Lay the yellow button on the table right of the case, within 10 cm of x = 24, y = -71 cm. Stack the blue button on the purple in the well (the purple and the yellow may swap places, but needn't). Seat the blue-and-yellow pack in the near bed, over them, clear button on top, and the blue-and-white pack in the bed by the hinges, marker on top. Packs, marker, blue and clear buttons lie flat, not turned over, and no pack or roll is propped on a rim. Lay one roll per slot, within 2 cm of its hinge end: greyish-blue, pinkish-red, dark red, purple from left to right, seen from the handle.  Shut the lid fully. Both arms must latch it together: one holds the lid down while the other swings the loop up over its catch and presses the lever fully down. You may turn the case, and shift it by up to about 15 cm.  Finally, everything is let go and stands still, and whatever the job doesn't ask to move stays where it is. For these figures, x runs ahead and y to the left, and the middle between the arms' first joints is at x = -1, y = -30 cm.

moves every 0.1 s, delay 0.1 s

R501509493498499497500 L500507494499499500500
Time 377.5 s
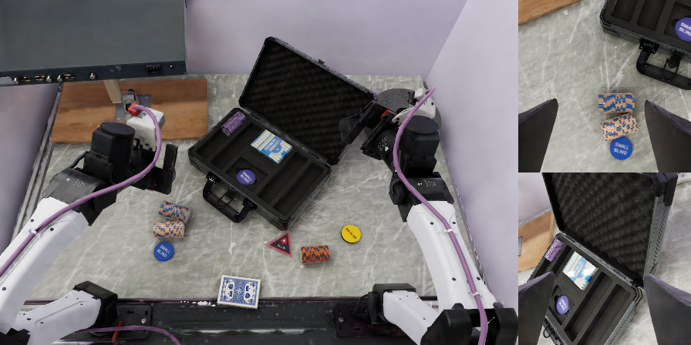C559 R556674385482530593586551500088 L446686365524563574595502468087

R501518487495499495500 L500515488498499499500
R502529478492498491500 L500525480496498498500
R503534472490497489500 L500526475496497498500
R504534470490496488500 L500524476497496497500
R504536470490496487500 L500525475497496497500
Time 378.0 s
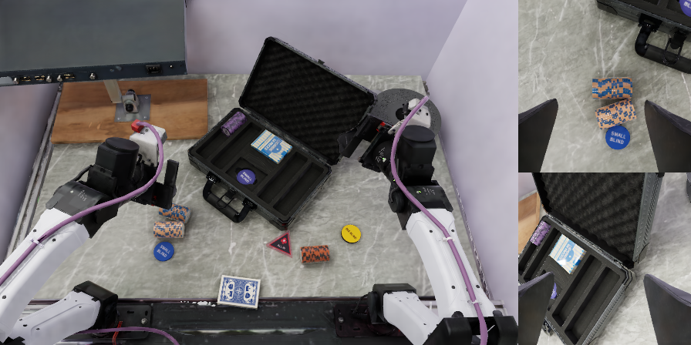C559 R556682379481539590589546499088 L446695358524567570595499468087

R505538470489496486500 L498529475497495497500
R505540469489497485500 L498531474496494497500
R505529477492498488500 L499520483498495498500
R506530476492498488500 L499519484498494498500
R507530476491498487500 L499521483498494498500
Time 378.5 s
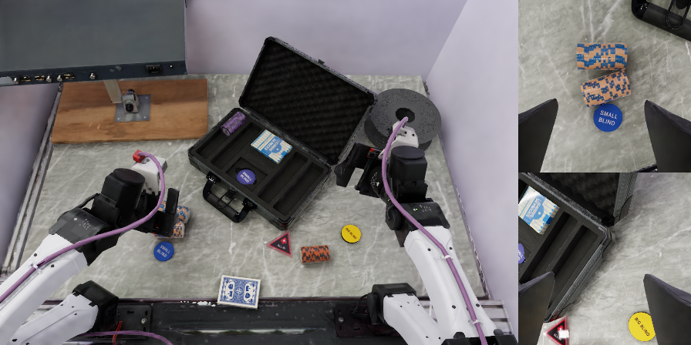C559 R557695368482552583594534499088 L446707347524572565595495470087

R507537472490498485500 L498529477497494498500
R507528478492498488500 L498520484498495498500
R508529477491499488500 L497515488499494498500
R509527478492499488500 L497512491499494499500
R508529477492499488500 L497515490499495499500
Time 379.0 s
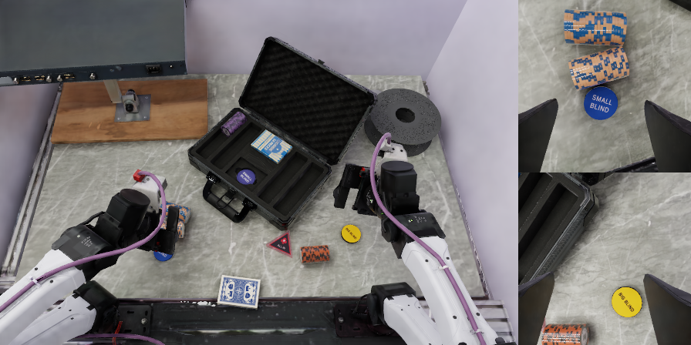C559 R557706360486563577597523500088 L446716339524574562596492473087

R508528478492499488500 L498513491499496500500
R509523482493500490500 L497507495500496500500
R508518486495500491500 L498502499501496500500
R508515488496500492500 L497499501501497500500
R507512490497500493500 L497499502501497501500
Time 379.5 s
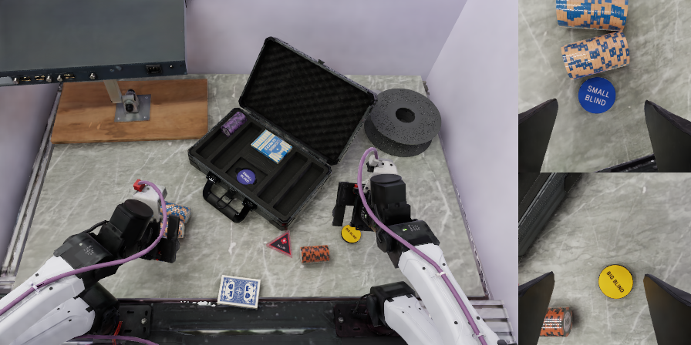C559 R558715353490571570599514501088 L446720336524575561596490475087

R506510492497500493500 L497500501
R506509492498500494500 L497500501
R505509492498500494500 L497500501
R506510492497501494500 L498500501
R506507494498501495500
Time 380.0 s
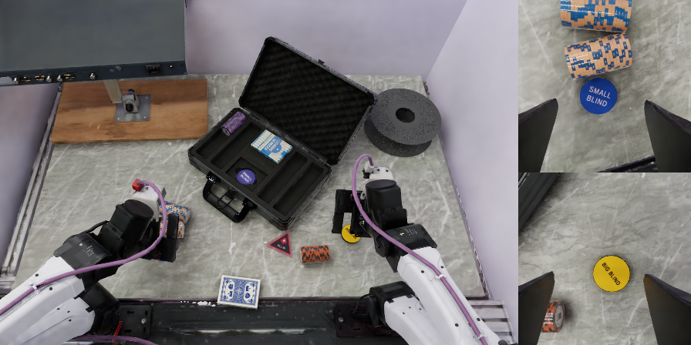C559 R559718350492573568600509502088 L446720336522575562597490477087

R506505496498501496500
R506504497499501496500
R505503498499501496500
R505502498499501497500
R505502498499501497500
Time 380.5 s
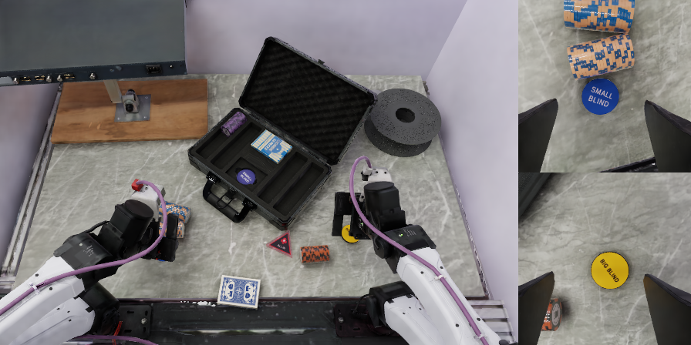C559 R559719349493574567600508502088 L445720337521575563597491478087

R504502498
R503501499
R502501499
hold
hold
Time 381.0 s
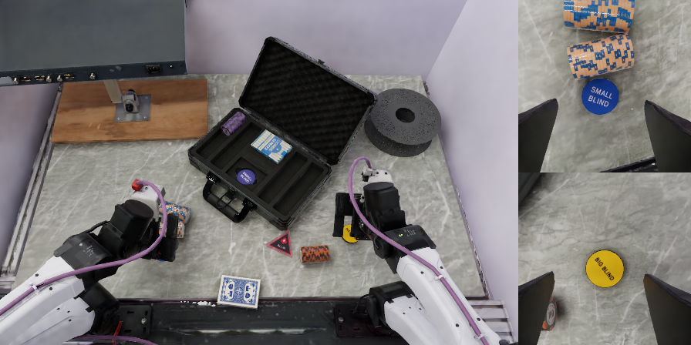C559 R560720349495575566600505501088 L445720336521575563597491478087

hold
hold
R499500500500500500479 L501507500500500500481
R499500500500500500479 L502514499500500500481
R500507501500500500485 L502523499499500500486
R501513502499500500500 L504525502
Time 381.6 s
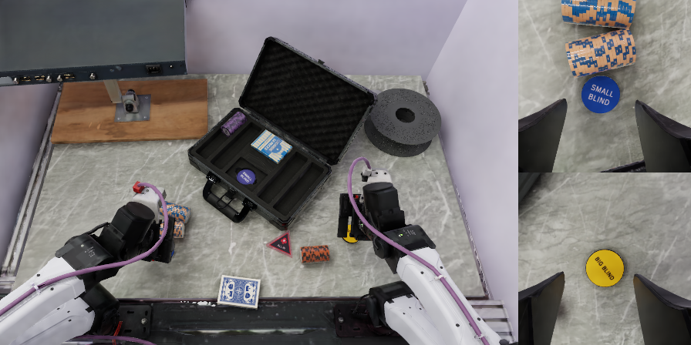C559 R560720348495575566600505502067 L445722335521576561597492477069

R501521503498500500500 L505519506500499499500
R500521507499500500500 L507513508501499499500
R499514509 L507504509
R498509511501500501500 L507502508502499499500
R498506512501501501500 L505502507501499499500
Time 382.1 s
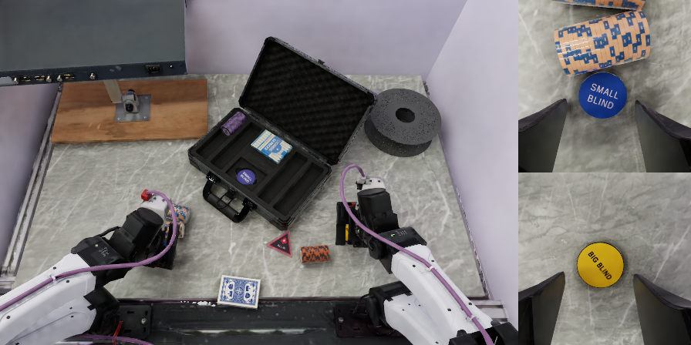C559 R561729346497580560600502502067 L445731334518580557597494477068

R498505512500501501500 L504503507500499501500
R499505510499501501500 L503502507499499501500
R499504508499501500500 L504500507499499501500
R499501509499501501500 L504499506499499501500
R498500509499501501500 L503501505498499501500
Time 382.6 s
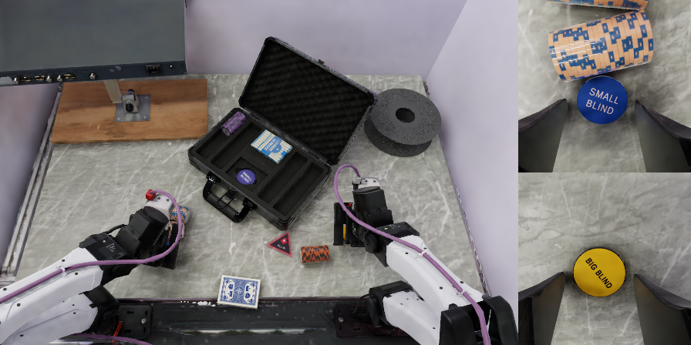C559 R560733347498583556600501502067 L445733335516583554597497477068

R499501507497501500500 L503501505498499501500
R499503506496501500500 L503502504497500501500
R499504504495501500500 L502504502496500501500
R499506501495501501500 L502504501496500502500
R499508499493501501500 L502506500495500502500
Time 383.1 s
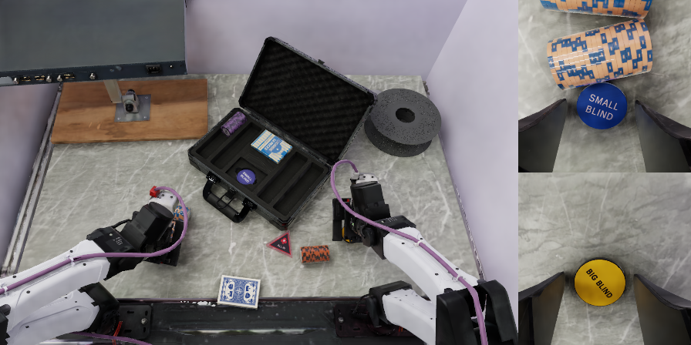C559 R560733350499584555600499502067 L446734336512584552598499478068

R500508497494501501500 L502506498495501501500
R500508496494501501500 L501505498496500500500
R501508494495501501500 L499505496496500500500
R501507493495501501500 L498506494496500501500
R501508493495501501500 L498507494496501501500
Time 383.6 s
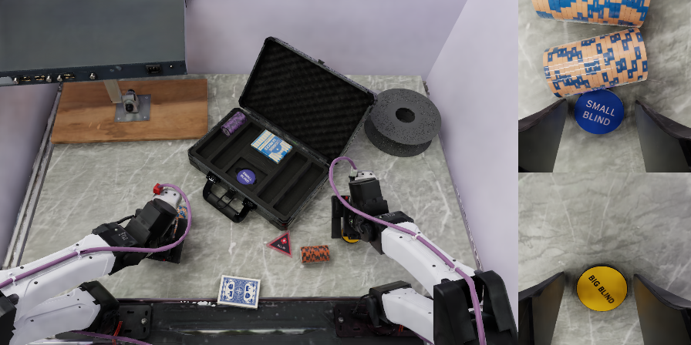C559 R560733351499584554600499502067 L447734337512585551598500478068

R501508493495501501500 L498506494496501501500
R501508493495501501500 L497506494496500501500
R501508493495501501500 L497506494496500501500
R501508493495501501500 L497506494496500501500
R501508493495501501500 L497506494496500501500
R501507493495501501500 L497507494496500501500
R501508493495501501500 L497506494496500501500
R501508493495501501500 L497506494496500501500
R501507493495501501467 L497506494496500501467
R501508493495501501467 L497506494496500501467
R501508493495501501476 L497507494496500501476
R501508492494501500487 L496506494496500501489
R501508492495501501487 L496506494496500501489
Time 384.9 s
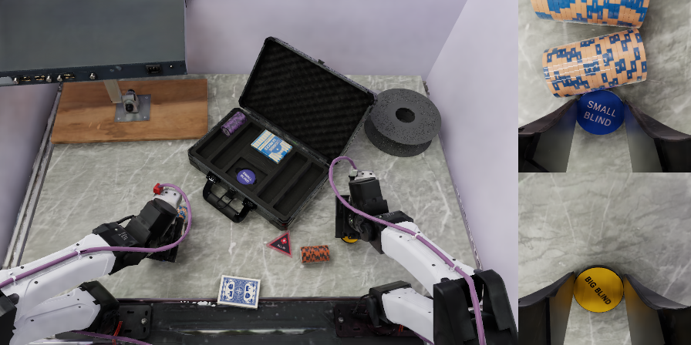C559 R560733351499584554600500502048 L447734337512585551598500478047

R501507492495501501487 L497506494496500501489
R502508492495501500490 L497506493496501501490
R501508492495501500490 L497506493496501501490
R501504492496501501490 L497502493497501500490
R502499492498501501490 L498497493498501499490
R502491492501501502490 L497486493501501497490
R502484491504500503490 L498475494504501495490
R501475495509501504490 L500464498507500492490
R500471498511501505490 L501458500509500492490
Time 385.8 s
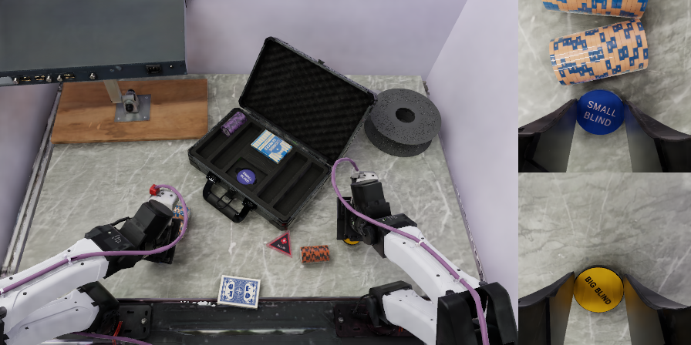C559 R560731350499582557600500502048 L446731336514584553597498478047

R502477498508501504490 L503458502508500492490
R504482499505502503490 L506458505508501492490
R509490502501504503490 L509465509506502494490
R512493506499506503490 L513470512505503495490
R517496513498509502490 L521474519504505496490
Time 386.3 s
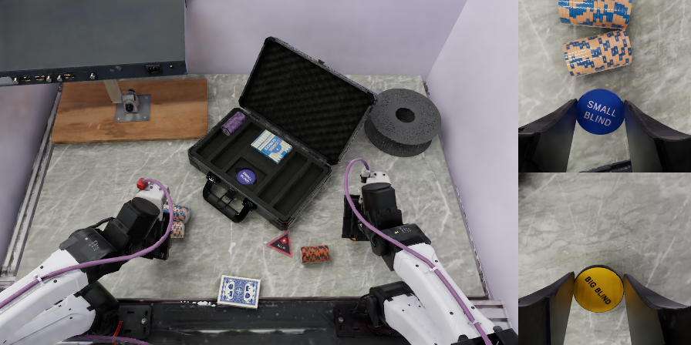C559 R562724349499577564600503499048 L446719336520578560597493477047

R519496519497510502490 L527476525504507497490
R522496525496512502490 L534477533505509498490
R525492532498513503490 L540474540507510496490
R519488532502510503490 L537472537509509495490
R519487534504510503490 L540469539510510494490
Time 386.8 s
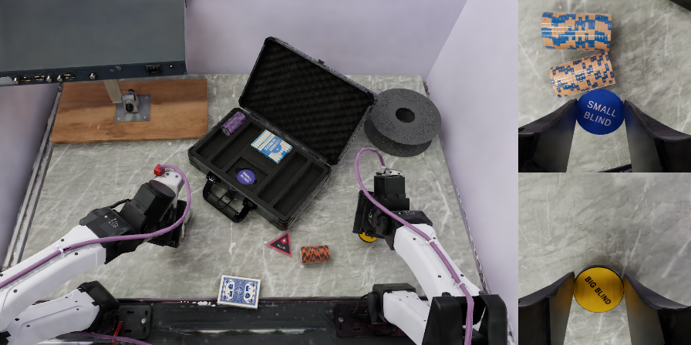C559 R572729351510585552598500481048 L453718343520581555596496472047

R519489534503510502490 L541470540510511494490
R520490533502510502490 L541472539509511495490
R520491531502510502490 L543472540508512495490
R519490529503510501490 L544471540508512495490
R518490527504509501490 L543471540508512495490
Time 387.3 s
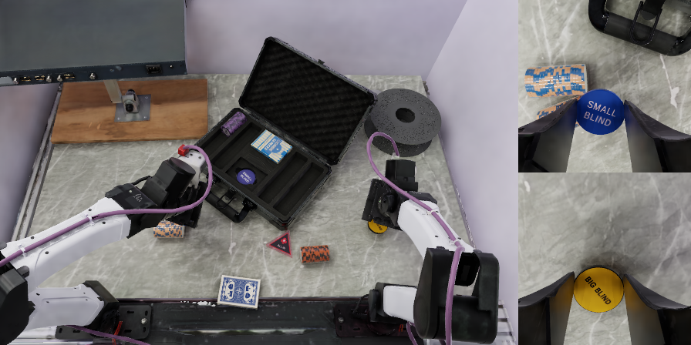C559 R580731357516588545595498470048 L464714354524580555593496464047

R515493525504508501490 L544473540508512495490
R513495523505507500490 L544476540508512496490
R511496521505507500490 L543477539508512496490
R509497520506506500490 L544481540508512496490
R508498519507505500490 L544483539508513496490
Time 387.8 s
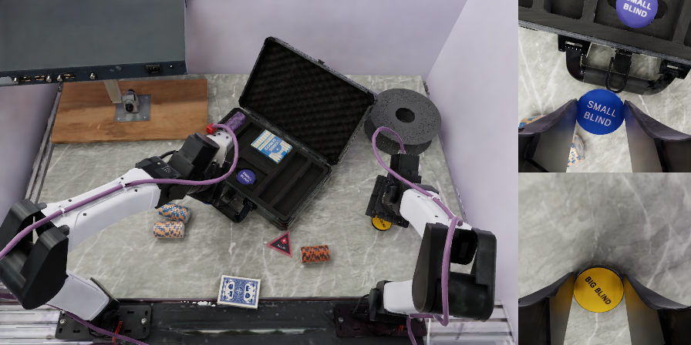C559 R583733360518589541594498465048 L476712366529580553589498455047

R507501517506504500490 L543485539508512496490
R506503514505504500490 L544488539508513496490
R505505510504504500490 L543489537508512496490
R504507506502504500490 L539488533507511495490
R504507503501504501490 L534490528507510495490
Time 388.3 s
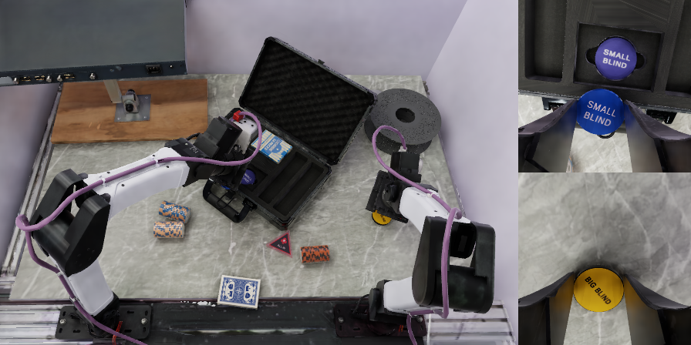C559 R584734364519587546593499464048 L487715378533580551584500446047

R500500500500500500490 L500500500500500500490
R500500500 L500500500500500500490
L498497498
L502491502
L503490503502500498490
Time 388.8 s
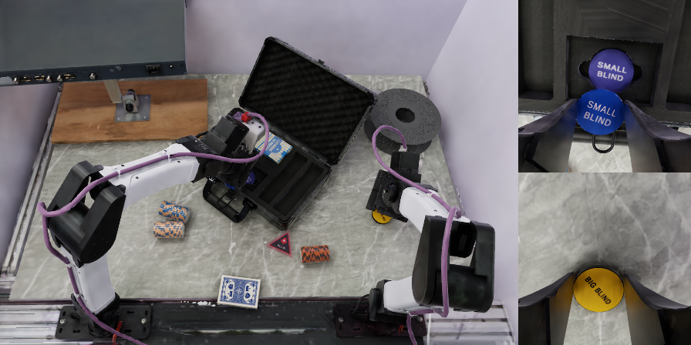C559 R584734364519587546593499464048 L489718379532581548583500444047

L503490504502500498490
R500500499500500500514 L509488508504501496490
R500499499500500500509 L514487513506503495490
R500494499502500500507 L519487517507504494490
R500489499504500500500 L524487522509506493490
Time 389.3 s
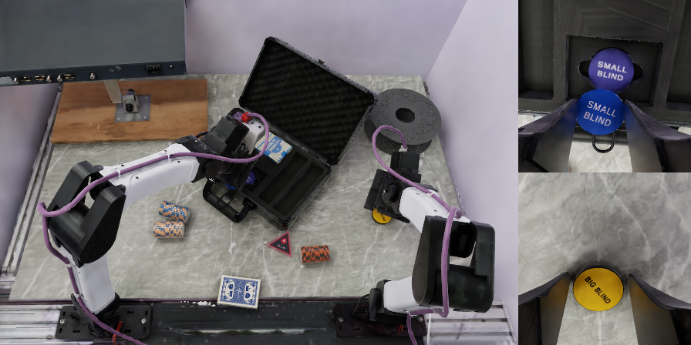C559 R584734364519587546593499464057 L489718379533581548583500444047

R500478500509500499500 L528489524510507492490
R500468502515500499500 L528493524510508492490
R499462503517499498500 L524492519508507493490
R497461504517497498500 L520489516507506494490
R491464505513492499500 L516487513506504494490
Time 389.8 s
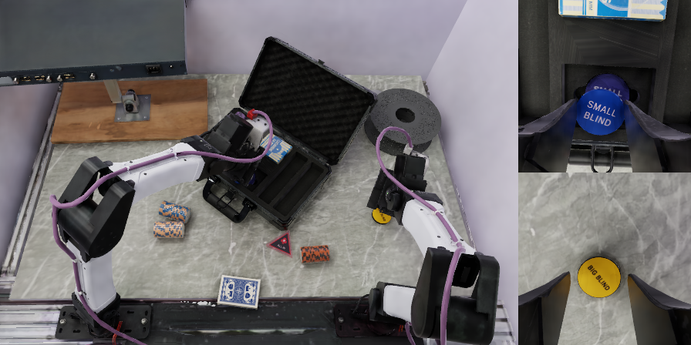C559 R584725364521579557593502464056 L494719384537578551581500441047

R484468505509487499500 L514488511506504495490
R476468506506480500500 L512489510505503495490
R470464509506476501500 L512489509505503496490
R466459514507473501500 L510491508504503496490
R462455517509471501500 L508493506503502497490
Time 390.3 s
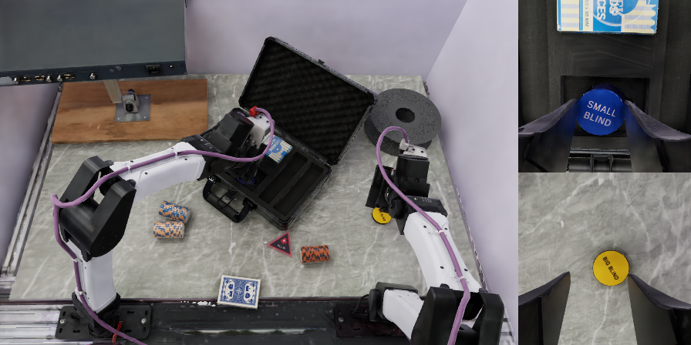C559 R579716364512575566598503479056 L496717386540575553579500439047

R458461518510470501500 L504496503
R455468516509470501500
R452475516509471501500
R450477518510471502500
R449480521510471502500
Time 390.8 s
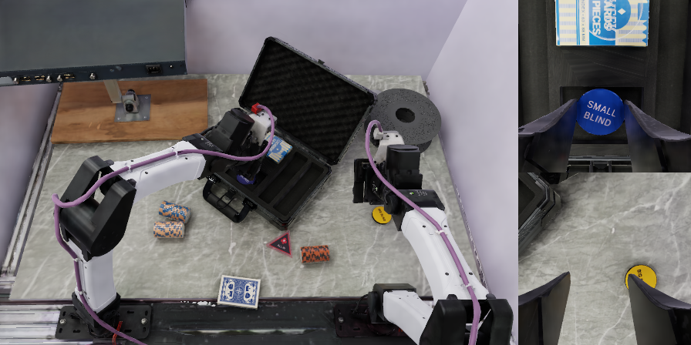C559 R565709366491571569599502511056 L498716387543573554578499438047

R449480524512471503500
R447477526513471503500
R446475528515471504500
R444473529515471504500
R445473528515472505500
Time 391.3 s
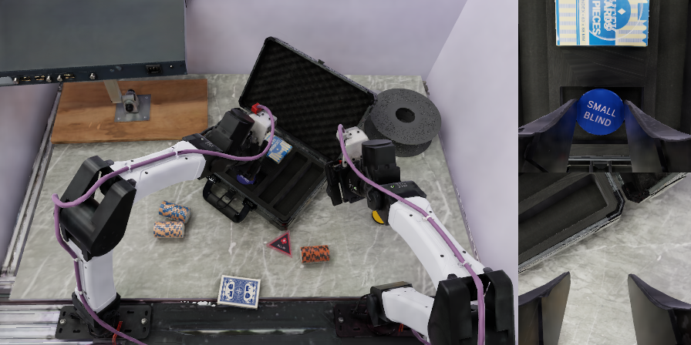C559 R548711369469571564591502542056 L498716387543573554578499438047

R458473524514478505500
R461473522513480505500
R465473521513482505500
R463475521512482505500
R467476519511484506500
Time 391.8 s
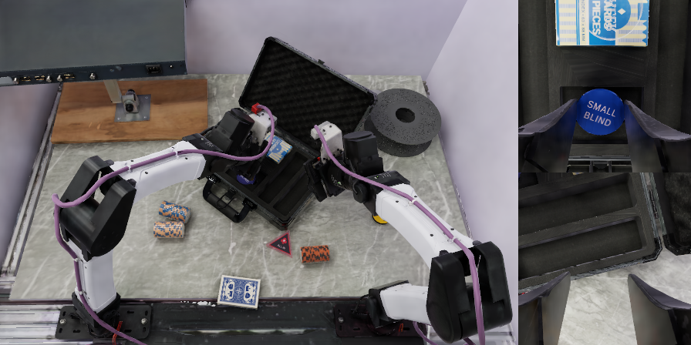C559 R536710373455567558578499562056 L498716387543573554578499438047

R471476517510486506500
R473475516510487506500
R474475516510488506500
R475476515510489506500
R477477515509490506500
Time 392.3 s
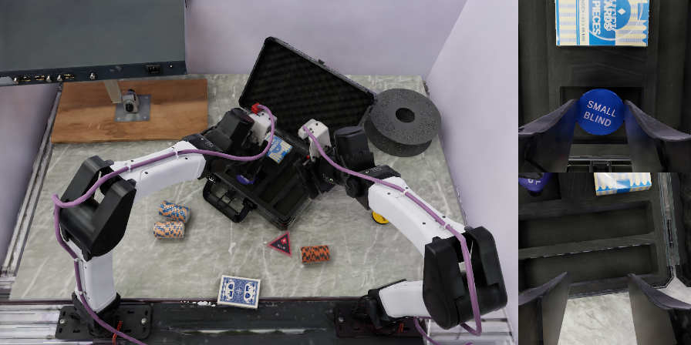C559 R530710374448566554571498571056 L498716387543573554578499438047

R477477515509490505500
R478476515508490505500
R480476514508492506500
R483477512508493506500
R486478510507494506500
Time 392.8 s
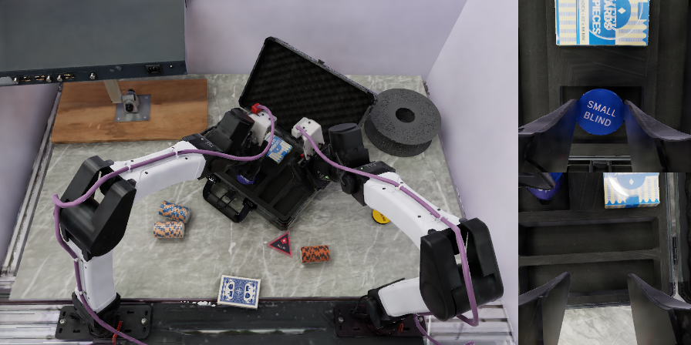C559 R527710376444565552566497575056 L498716387543573553578499438047

R486479510507495506500
R487479510507495506500
R487479510507495506500
R488481510506496505500
R491485508505497504500
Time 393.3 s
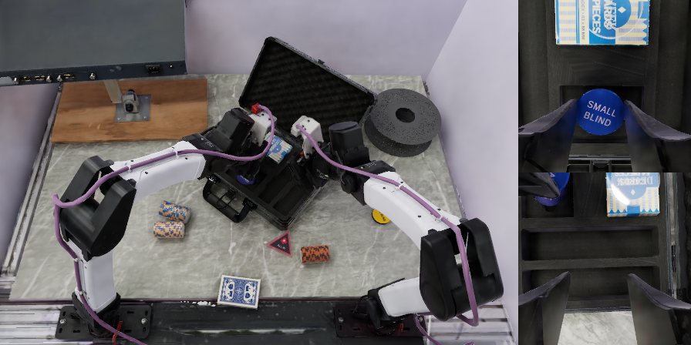C559 R525707377441562552564496576056 L498716387543573553578499438047

R495493504502498502500
hold
R501503499
R502502499
R502501499
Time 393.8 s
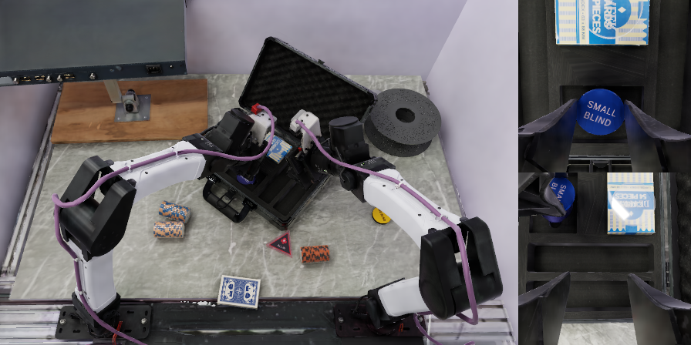C559 R523704378438558553562496578056 L498716387543573553578499438047

R502501499
R502501499
R502501499
R502501499
R502501499
R502501499
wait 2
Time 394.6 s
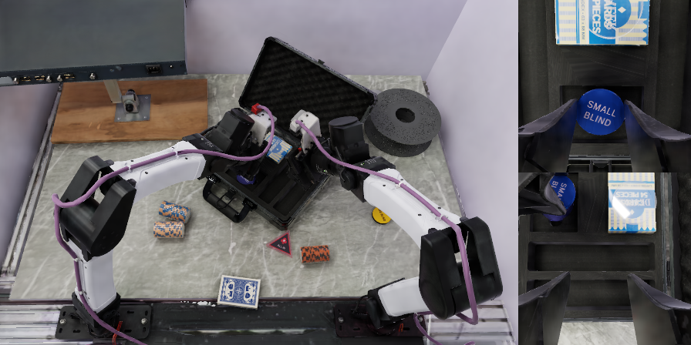C559 R523704378438558552562496578056 L498716387543573553578499438047

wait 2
L500504499500500501490
L500508498
L499512498499501502490
L499516497
L499519496498501502490
L499519496
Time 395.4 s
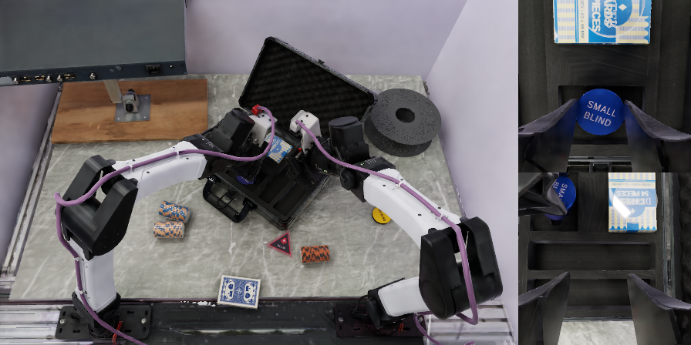C559 R523705378438559552562496578056 L498718386542574553578499438047

L499516496
L499516496
L498517496
L497516494
L496515493
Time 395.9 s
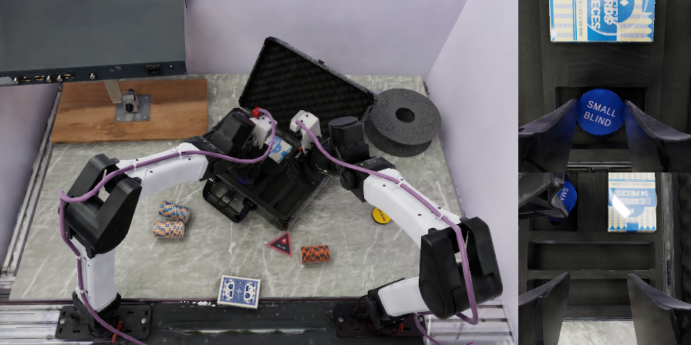C559 R523705378438559552562496578056 L498720386542574552578499438047

L495513492
L496510492
L497507494
L497506494
L496506494
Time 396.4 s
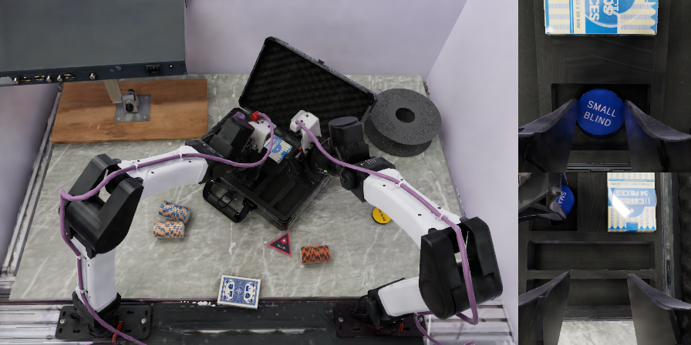C559 R523705378438559552562496578056 L497722386542575552578499438047

L496506494
L496506493
L496506493
L496506494
L496506494498501503490
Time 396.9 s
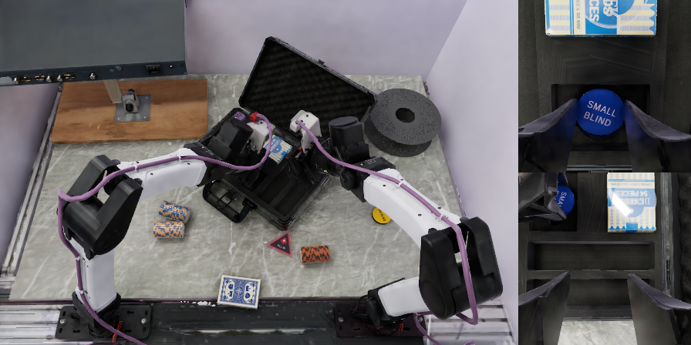C559 R523704378438559552562496578056 L497722386543573553578499438047

L496506494498500504490
L496506494497500504490
L496506494497500503490
L496505495497500503490
L496505495497500502490
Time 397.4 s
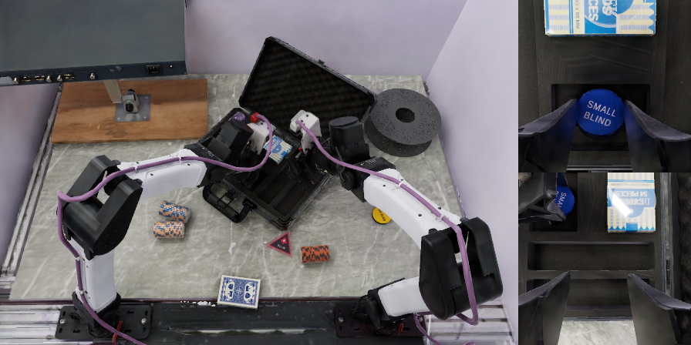C559 R523704378438559552562496578056 L497722385543573554578500437047

L496505495497500502490
L497505495497500502490
L497505496498500502490
L498504497
L498504497
L499504498
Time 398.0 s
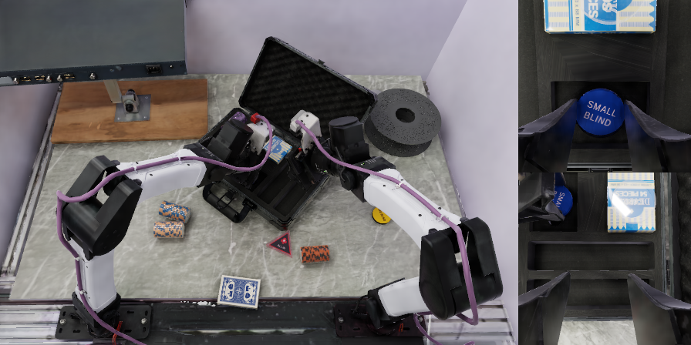C559 R523704378438559552562496578056 L497722385543573553578500437047

L499504498
L499504498
L499503498
L499503498
L499503498
L499503498
L499503498
L499503498
R500501500500500500520 L499503498499500501514
R500501500500500500520 L499503498499500501510
R500500500500500500515 L499503498498500501509
L501504498
L501504498
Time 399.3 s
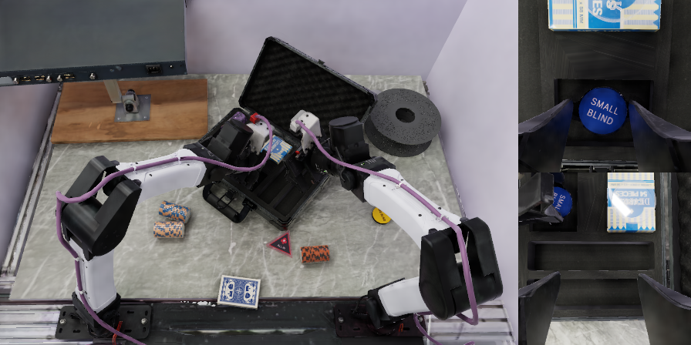C559 R523704378438559552562496578076 L496722385541574554579501438057

L502503499
L502503499
L502503499
L502503500
L502492500502501498500
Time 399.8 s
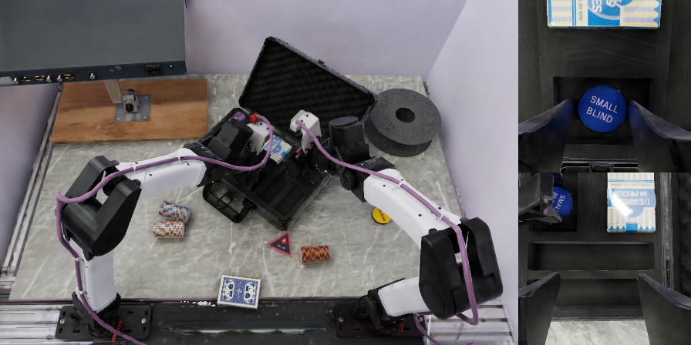C559 R523704378438559552562496578076 L496722385541574553579501438057

L502480500504501496500
L502465500507501494500
L502451500510501491500
L503449503511501490500
L507442500515504488500
L513436498518507485500
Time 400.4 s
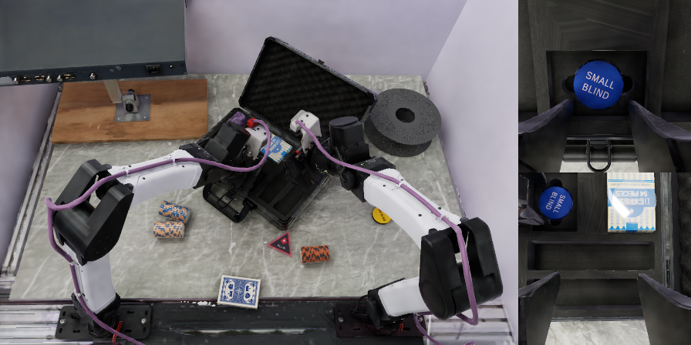C559 R523704378438559552562496578076 L493722379539578548578500437057

L514440486518512485500
L516446477517515486500
L517452477516516486500
R498501504 L518456477516517486500
R496501507 L518457476516517485500
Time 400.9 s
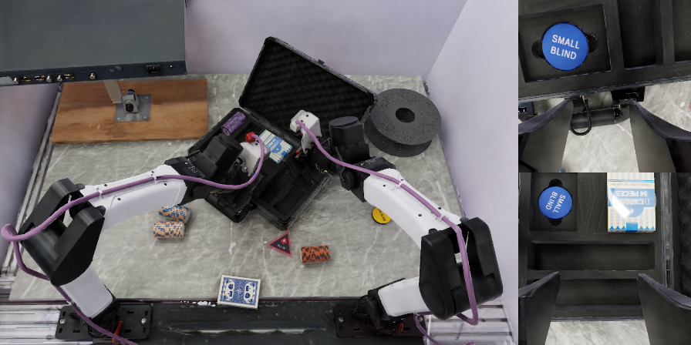C559 R523704378438559552562496578076 L492717365548577542567499426057

R495502510 L518457476516517485500
R491503518 L520457476516518484500
R488504524 L521458476516518483500
R486503527 L520461476515517484500
R483503530 L520463474514518484500
